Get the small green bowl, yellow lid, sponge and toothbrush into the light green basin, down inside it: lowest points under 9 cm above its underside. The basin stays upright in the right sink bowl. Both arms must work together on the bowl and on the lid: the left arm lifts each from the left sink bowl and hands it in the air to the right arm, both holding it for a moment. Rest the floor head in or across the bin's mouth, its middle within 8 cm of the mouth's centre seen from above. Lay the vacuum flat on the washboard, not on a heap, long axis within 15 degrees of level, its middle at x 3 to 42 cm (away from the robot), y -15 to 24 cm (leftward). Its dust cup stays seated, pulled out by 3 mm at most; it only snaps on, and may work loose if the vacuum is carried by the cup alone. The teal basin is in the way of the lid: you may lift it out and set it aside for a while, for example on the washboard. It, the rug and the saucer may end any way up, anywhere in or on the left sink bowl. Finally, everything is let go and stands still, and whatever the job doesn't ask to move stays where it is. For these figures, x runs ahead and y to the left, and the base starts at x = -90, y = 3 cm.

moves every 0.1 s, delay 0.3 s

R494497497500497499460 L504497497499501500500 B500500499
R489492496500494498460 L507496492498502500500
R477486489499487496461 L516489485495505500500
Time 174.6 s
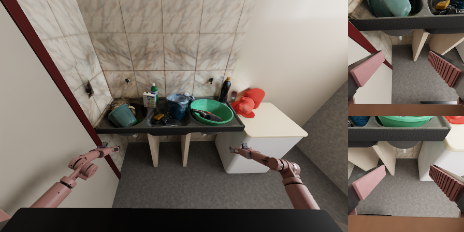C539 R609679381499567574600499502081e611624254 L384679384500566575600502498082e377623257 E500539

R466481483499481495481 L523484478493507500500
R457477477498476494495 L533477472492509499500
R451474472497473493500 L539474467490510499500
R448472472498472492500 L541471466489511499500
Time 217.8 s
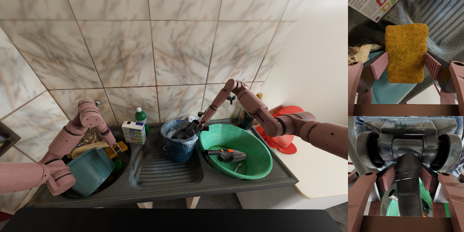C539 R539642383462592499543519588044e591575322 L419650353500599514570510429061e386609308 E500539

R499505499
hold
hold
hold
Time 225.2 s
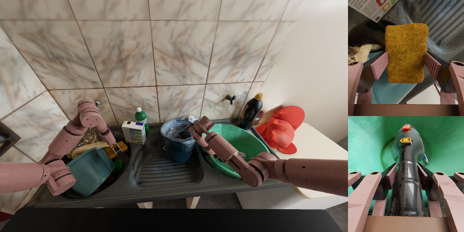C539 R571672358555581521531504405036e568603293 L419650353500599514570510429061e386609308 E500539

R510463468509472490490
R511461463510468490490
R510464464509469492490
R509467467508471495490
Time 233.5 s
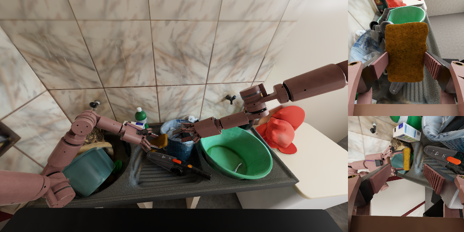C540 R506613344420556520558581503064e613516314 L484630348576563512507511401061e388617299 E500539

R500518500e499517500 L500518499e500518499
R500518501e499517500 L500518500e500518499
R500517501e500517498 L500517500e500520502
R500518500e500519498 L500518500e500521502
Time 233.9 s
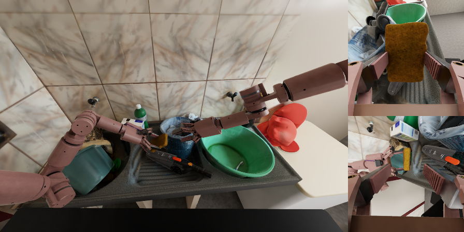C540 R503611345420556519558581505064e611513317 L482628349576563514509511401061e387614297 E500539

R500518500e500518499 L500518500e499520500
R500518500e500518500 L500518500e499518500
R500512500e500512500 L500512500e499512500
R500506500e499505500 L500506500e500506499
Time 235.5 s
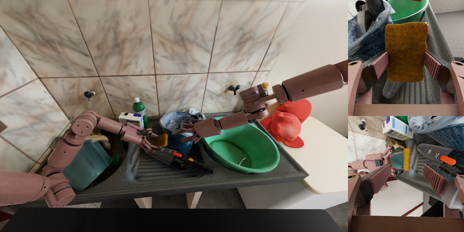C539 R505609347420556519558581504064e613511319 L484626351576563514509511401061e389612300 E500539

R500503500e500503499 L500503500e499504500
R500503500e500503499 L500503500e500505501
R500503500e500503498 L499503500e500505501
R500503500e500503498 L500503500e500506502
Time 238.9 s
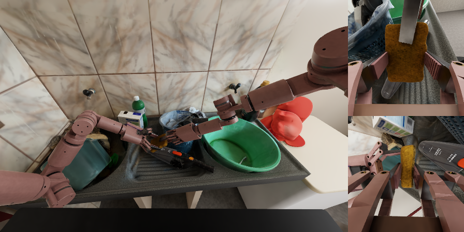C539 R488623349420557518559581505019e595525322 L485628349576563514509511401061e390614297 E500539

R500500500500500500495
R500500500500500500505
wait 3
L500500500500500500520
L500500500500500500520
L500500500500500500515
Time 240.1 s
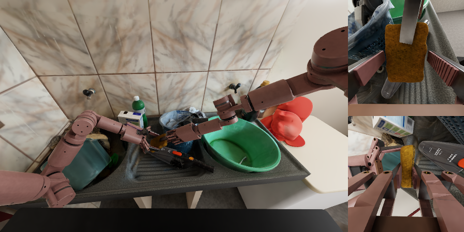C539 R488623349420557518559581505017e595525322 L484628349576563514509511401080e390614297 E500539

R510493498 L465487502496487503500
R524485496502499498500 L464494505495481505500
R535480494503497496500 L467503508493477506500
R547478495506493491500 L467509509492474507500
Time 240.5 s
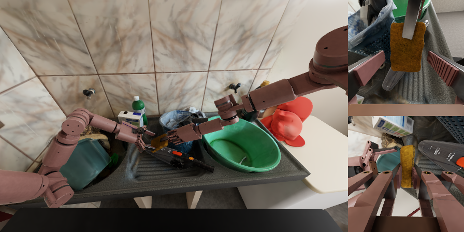C539 R489623348420557518559581504017e596524322 L480625348575564516513509401080e388614298 E500539

R558477497510490486500 L467511509492471508500
R561481500514487481500 L468511509491471508500
R563485500517485477500 L467511510491470508500
R563490502518483475500e468463447 L467510511491469508500
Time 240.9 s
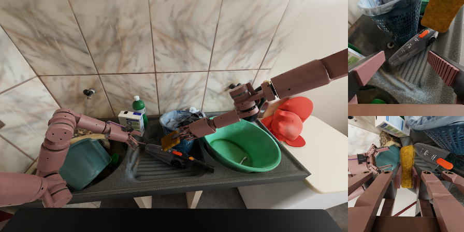C539 R506614346425564516566574514017e600507313 L461626353556575535552501414080e389614297 E500539

R562494503518483474500e468474452 L467511510491469508500
R560505509518484475500 L467511510491470508500
R560515512517483475500 L466511510491469508500
R554527515515485478500 L466510510491469508500
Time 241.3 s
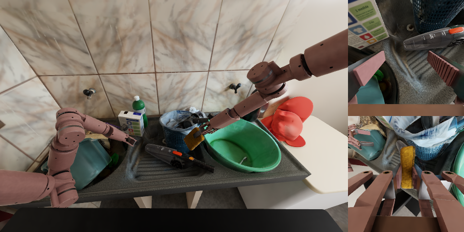C539 R534608346447583518579541547017e591489293 L445631357527586543585500448080e398613299 E500539

R548535519514486480500 L467510510490469508500
R548541519512487480500 L466511511490469508500
R547543519512487480500 L465513510491469508500
R545545518512487481500 L466526510492473507500
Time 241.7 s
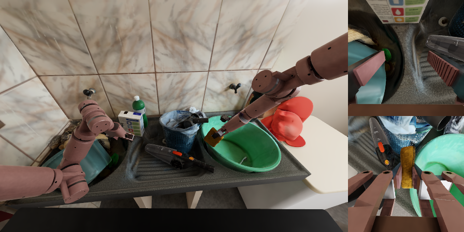C539 R555614351469590529573502568017e584486286 L432636361499593538599506486080e405609303 E500539

R542544519511488482500 L468538510493477506500
R533548516508491486500 L477544507496486504500
R525552515506493490500 L485546506499496501500
R516554514503496493500 L488542503
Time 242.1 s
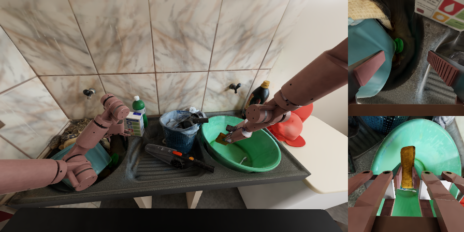C539 R575631361489589544554468578017e576497297 L418643365476595519594518529080e410603309 E500539

R508555512500498496500 L491534502
R503550512e511545525 L495522501
R501545510e515540521 L497512500
R501538510 L498506500
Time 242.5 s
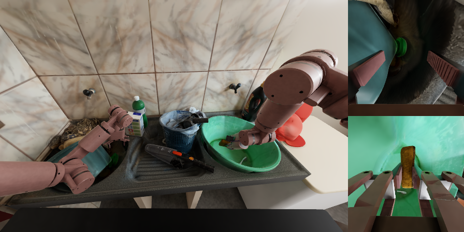C539 R586654369499585553537451579017e570522312 L409664369470595512589523540080e406606306 E500539

R501534507 L499502500
R501523505
R501514502
R501506501
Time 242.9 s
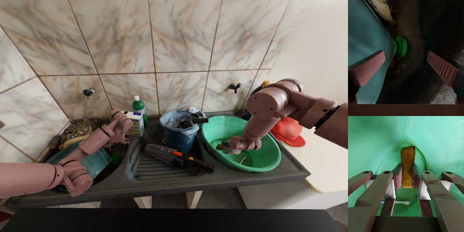C539 R587670374499585553536451579017e573537320 L408669369470595512589523540080e405608305 E500539

R500503500
hold
hold
hold
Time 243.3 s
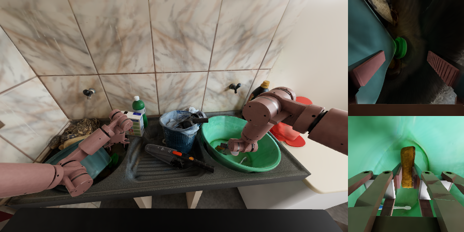C539 R587677376500585553536451579017e574544321 L408669369470595512589523540080e405608305 E500539

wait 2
R500500500500500500534 L500500500500500500460
R501500500500500500534 L500500500500500500460
R500500500500500500523 L500501500500500500460
R500500500500501500506 L500501500500500500475
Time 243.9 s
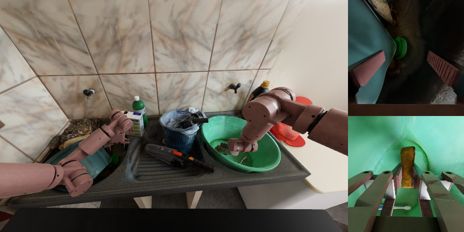C539 R587677376500585553536451579021e573544321 L408669369470595512589523540075e405608305 E500539

R500495498 L498506499499501498490
R500490497 L496511498499503495500
R500477495 L492520496498505492500
R500467491 L490528495498506490500
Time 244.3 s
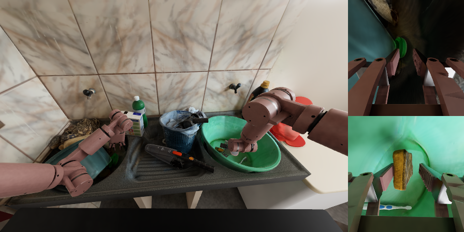C539 R587677376500585553537451579049e573543321 L408669369471595511589523540027e404608304 E500539

R500455488e506455490 L489530496498505491500
R500447486e507446484 L490530496498504492500
R499443487 L491529498499502496500
R500443486 L492529499499501499500
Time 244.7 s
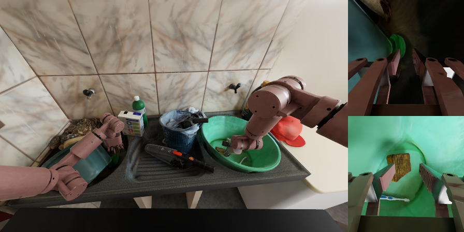C539 R587666372500585552536451580049e573532318 L405678368484598511594512533026e397611301 E500539

R500448488 L495523500
R499454489 L496517500
R500464491 L498511500
R500472494e505477478 L498507500
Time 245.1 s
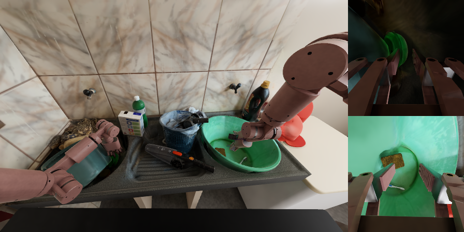C539 R588643366500585552536451579049e574511308 L402690368490599510595507530026e393613298 E500539

R500482496e505485486 L499504500
R500488498 L500503500
R500495499 L500502500
hold
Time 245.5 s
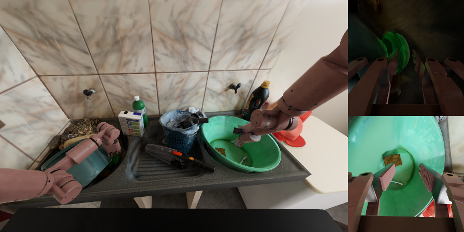C539 R588629362501585553536451579049e574498297 L401694368490599510595507530026e392613298 E500539

hold
hold
L500501500500500500474
L500501500500500500474
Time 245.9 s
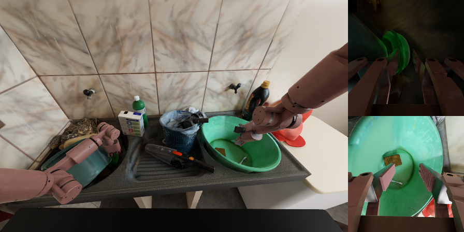C539 R587627361500585553536451579049e575496295 L401695368490599510595507530026e392613298 E500539

L500500500500500500486
L500500500500500500489
L500501500500500500489
L500501500500500500489
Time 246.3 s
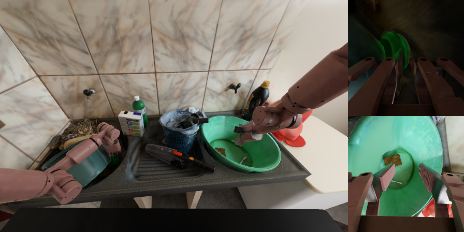C539 R587627361500585553536451579049e575496295 L402695368490599510595506530012e392613298 E500539

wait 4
R499500500500499500488 L504497501501500497490
R497500500501498500488 L508494502502500494490
R494500499501496501491 L511491501503500492490
R491500498500494500500 L513489502503500491490
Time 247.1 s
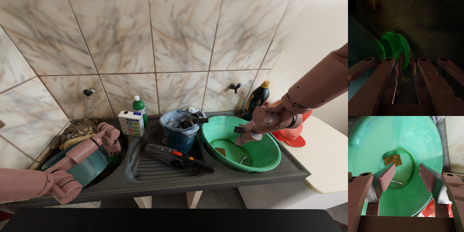C539 R587627361500585553536451579047e575496295 L402695368491599510595506529012e392613298 E500539

R487499499501492500500 L515484502502500491490
R484499499501490500500 L516480503502500492490
R480499497501488500500 L514471502502500494490
R477498497502487500500 L511464500502500496490
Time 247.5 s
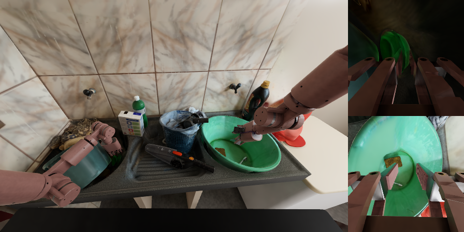C539 R585627361497585553533451580037e577495296 L406691369501599513596495529012e390615296 E500539

R475498497502485500500 L509454499501500497490
R472498497502483500500 L508447496
R471498497502483500500 L513444496502504499490
R472499497501484500500 L518446496503509498490
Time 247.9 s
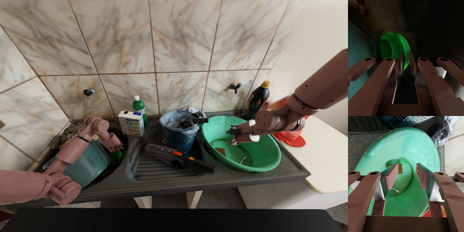C539 R575626360486583554515448584037e581495297 L412677368510598515595485528012e391614296 E500539

R472499496501483500500e517501508 L526457499505519497490
R471498497502483501500e518502508 L533466502507527496490
R471497497502484501500 L534476501508530495490
R471498496502483500500 L534482502508532495490
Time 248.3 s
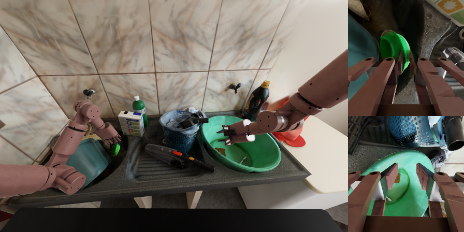C539 R563625359473582551493446584037e586494299 L418654366515597516597482518012e393610302 E500539

R472498497502483500500 L532486502507531496490
R471498497502483500500 L532485502508531496490
R471497497502483500500 L529488499510531497490
R471498497502483500500 L527490496512531498490
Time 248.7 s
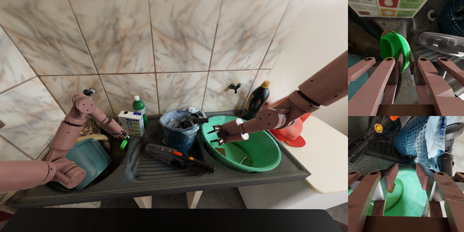C539 R552624358462581545474444579037e591495301 L432644366528594517594476476012e393606306 E500539

R472498497502483501500 L523494493514529500490
R471498497502483501500e516511512 L521496490516529500490
R472497498503484500500 L518499488516528500490
R472497497502483500500 L516500488517527501490
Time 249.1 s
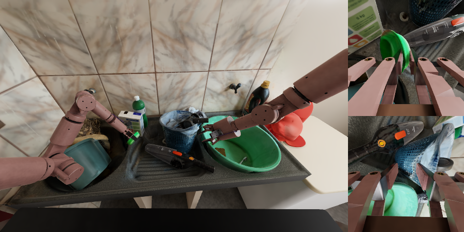C539 R537623356450579535452441566037e596498305 L446639366541590515566482427012e390603309 E500539

R471498497502482500500 L517500487518528501490
R472497498502483501500 L518500487517528501490
R473498497502484501500 L517500487517528501490
R475499498502485500500 L516500487517528501490
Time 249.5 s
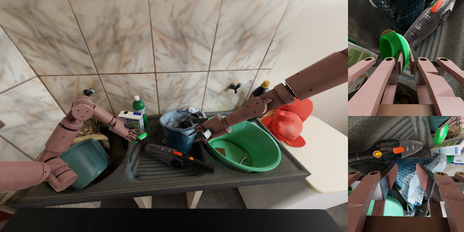C539 R524622354442579522437440549037e601503310 L455637361548586519528505404012e386606306 E500539

R476499498502487500500 L517500487517528501490
R479498498501488501500 L517499488517527501490
R481498498501489500500 L517499487517528501490
R482498499501491501500 L516500487517528501490
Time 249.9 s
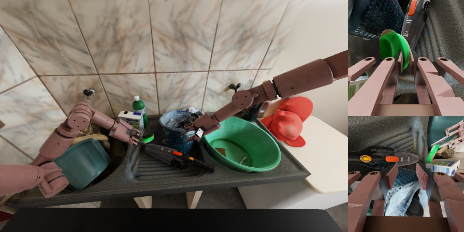C539 R513621352438578510427438531037e603511316 L462636356555581519485532406012e381607304 E500539

R485499498501491500500 L515500489516525500490
R488499499501493500500 L514500490514522501490
R490499499501494500500 L511500491511518501490
R493500500501496500500 L508500493508514500490
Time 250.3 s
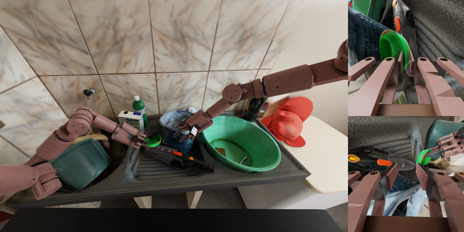C539 R505620351437578501424438518037e602518319 L470635351562577515449554433012e377606304 E500539

R495500500 L506500496506509500490
R497500500500498500500 L504500498503505500490
hold
hold
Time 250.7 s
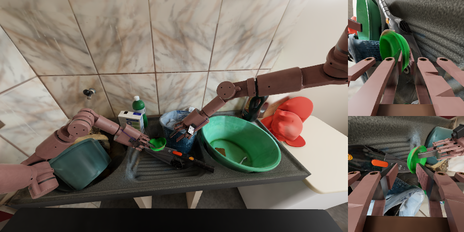C539 R501619351437578497423438511037e600521321 L475635347565576511434562457012e376605305 E500539

hold
hold
R496506500499500500500
R492511500497500500500
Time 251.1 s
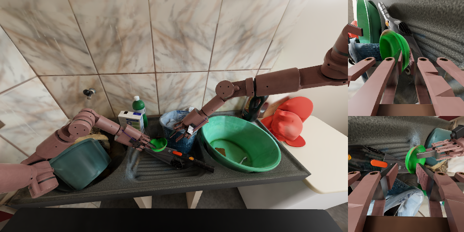C539 R501619351437578496422438510037e599522321 L475635346565575510433563461012e376605305 E500539

R487520498495500500500
R482526498493500500500
R482524497495499500500
R484520497
R489514496
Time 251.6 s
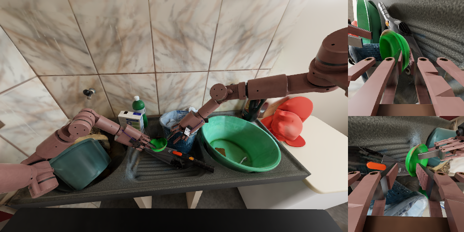C539 R497625351437577492422438514037e596528323 L475635346565575510433563461012e376605305 E500539

R493510497
R496505499
R499502500
hold
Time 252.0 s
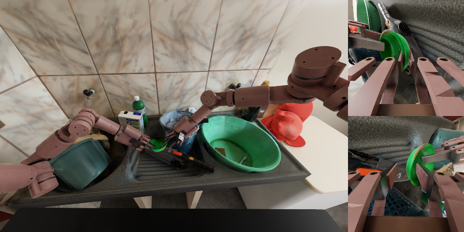C539 R491633349437577489422439515037e589536324 L475635346565575510433563461012e376605305 E500539

hold
hold
R500500500500500500462
R500500500500500500462
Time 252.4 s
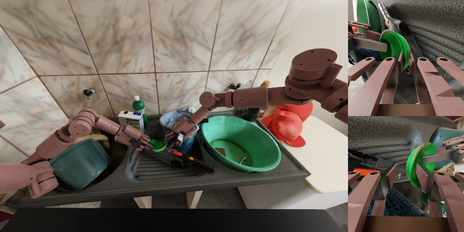C539 R490633349437577489422439515037e589537324 L475635346565575510433563461012e376605305 E500539

R500500500500500500475
R500501500500500500493
R500501500500500500494
R500500500500500500494
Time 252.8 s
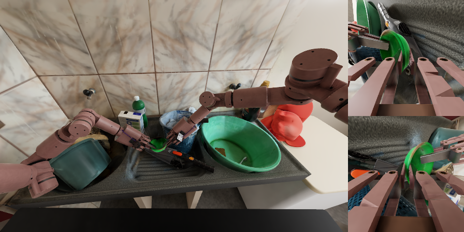C539 R489633349437577489423438516007e589537324 L475635346565575510433563461012e376605305 E500539

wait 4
L500500500500500500540
L499500500500500500540
R500500500500500500495 L499500500500500500540
L500501500500500500540
L496496499500500500529
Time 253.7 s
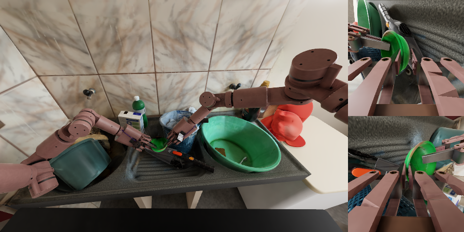C539 R490633350437577489422439514004e589538324 L476635346565575510433563461028e376604305 E500539

L491491498500500500516
R504496500 L479484499499497503500
R508491501 L467478498498494505500
R520480501500504500497 L459485501495487511500
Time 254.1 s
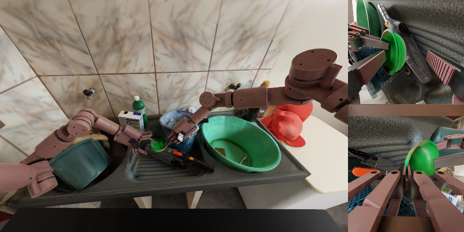C539 R490634350437577490422439514003e589537324 L474634345565576510433563461079e374603306 E500539

R529473499499507499497 L454496504492481516500
R540468492498513498497 L455504506492479518500
R548462490499519498497 L457510507491477519500
R552464488499521497497 L457512506490476520500
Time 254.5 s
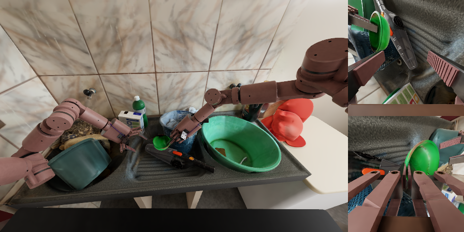C539 R496628349437577491423439517003e594529322 L459628346553584514433551446080e371597310 E500539

R549469487498522496497 L457513506490477520500
R552479493498524496497 L456513506490476520500
R553488501498525496497 L456513505490475520500
R551504509497525496497 L458519505490477520500
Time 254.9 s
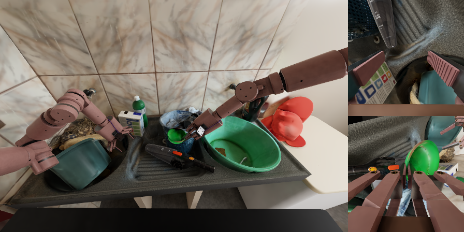C539 R513615345439579504428442538003e606507313 L441632348524596514445526421080e373589317 E500539

R548515517498524497497 L459524504490479519500
R547526521497523497497 L469538502493484515500
R547532526497523496497 L479549500496490512500
R547535527497524496497 L487555497498495508500
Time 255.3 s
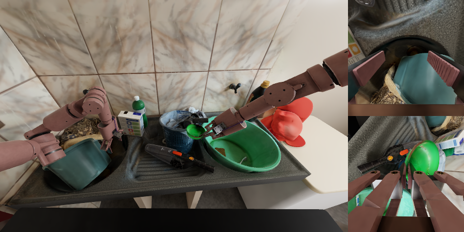C539 R538611347450583524448449568003e605490297 L420641350487599499478496403080e381584322 E500539

R547536527497524496497 L494555496499499504500
R548536526497524496497 L492548495499501503500
R547535526497524496497 L489539496500501503500
R548536527497524496497 L489531497500500503500
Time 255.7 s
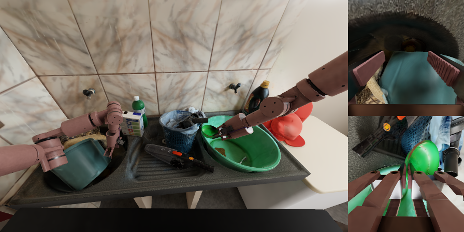C539 R558624358465587536474454585003e596494301 L412661351473596492493489401080e384589320 E500539

R548536526497524497497 L488523497
R546538525497523497497 L489519498500500502500
R543539525497522497497 L488519498
R534544522497517497497 L489519498500500502500
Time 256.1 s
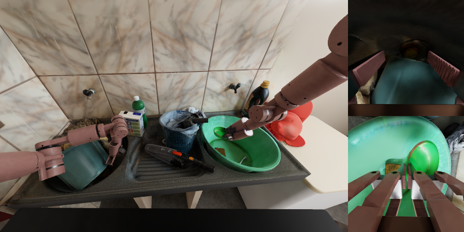C539 R579639370485590542505459591003e587505310 L408676350469595492492489401080e385595316 E500539

R527549520498513497497 L489518498
R516551515499507499497 L492514498
R508553511499503499497 L493511499500501501500e502509493
R504548509 L496505499e503507495
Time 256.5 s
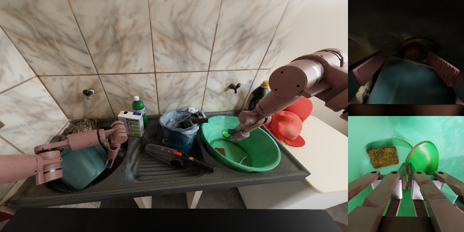C539 R596656381501591541531461587003e581523318 L403684350467594492493489401080e384598314 E500539

R501546508 L499502498
R501539506
R501533504
R501523503
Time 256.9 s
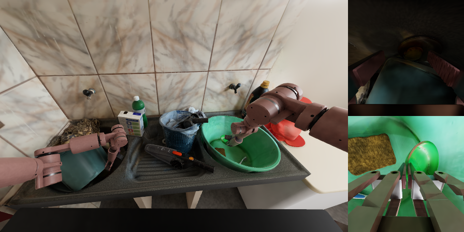C539 R600677387504592540535461585003e579544324 L401688349465593493491489401080e384600312 E500539

R501513501
R500506501
R500502500
hold
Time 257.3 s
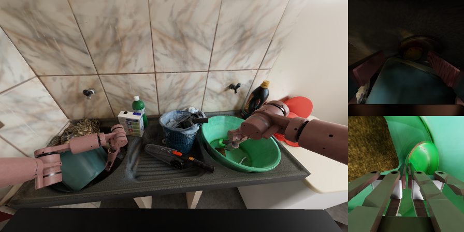C539 R600689388504592539535462585003e580557324 L401688349465593493492489401080e384600312 E500539

hold
R500500500500500500531 L497504498500500502500
R500500500500500500531 L493508496500500503500
R500500501500500501524 L491510494500500505500
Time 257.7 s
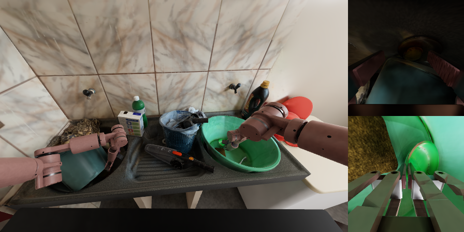C539 R600690389504592540535462585003e580559324 L401688349465593493491489401080e384600312 E500539

R500500500500500500506 L489511493500501506500
R501495499 L489512493500501506500
R499490498 L489512494500501506500
R499477496 L489510495501501506500e508512490
